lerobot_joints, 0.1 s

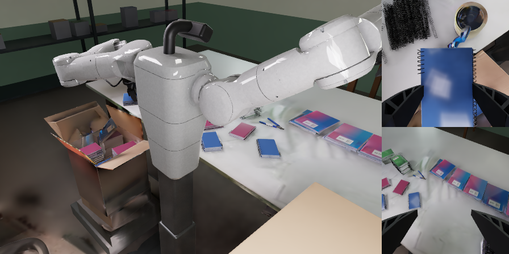R joints 88 -37 -85 -86 88 47 50, 459 -369 449, 50 31 -81, 52 -85 0, 89. L joints -17 40 17 -106 -5 30 -75, 177 559 138, 24 -5 -97, -56 -82 -9, 81. Camera -534 -645 779, 58 63 -52, 74 -68 0
{"right_j1.pos": 87.8, "right_j2.pos": -36.9, "right_j3.pos": -84.9, "right_j4.pos": -86.5, "right_j5.pos": 87.6, "right_j6.pos": 47.1, "right_j7.pos": 49.6, "right_grip.pos": 99, "left_j1.pos": -16.9, "left_j2.pos": 40.4, "left_j3.pos": 17.4, "left_j4.pos": -106.3, "left_j5.pos": -4.9, "left_j6.pos": 30.5, "left_j7.pos": -74.8, "left_grip.pos": 90}

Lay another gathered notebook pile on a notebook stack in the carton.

{"right_j1.pos": 87.8, "right_j2.pos": -36.9, "right_j3.pos": -84.9, "right_j4.pos": -86.5, "right_j5.pos": 87.6, "right_j6.pos": 47.1, "right_j7.pos": 49.6, "right_grip.pos": 100, "left_j1.pos": -18.5, "left_j2.pos": 53.9, "left_j3.pos": 20.3, "left_j4.pos": -103.0, "left_j5.pos": -2.4, "left_j6.pos": 29.7, "left_j7.pos": -72.4, "left_grip.pos": 44}
